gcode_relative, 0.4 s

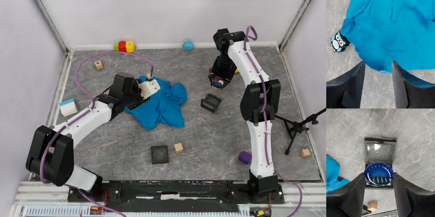R 437 -194 105, 10 -5 -99, -47 -88 -1, 42. L 365 154 124, 63 -35 -69, -75 -48 -45, 39. Camera -167 9 953, 49 3 -87, 1 -100 -3

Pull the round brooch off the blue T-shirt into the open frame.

T1 G91 G1 X-0.5 Y-0.2 Z-1.3 A-0.1 B0.5 C-0.3 S25.3
T2 G91 G1 X74.0 Y65.5 Z-3.9 A-16.8 B2.1 C16.1 S68.4
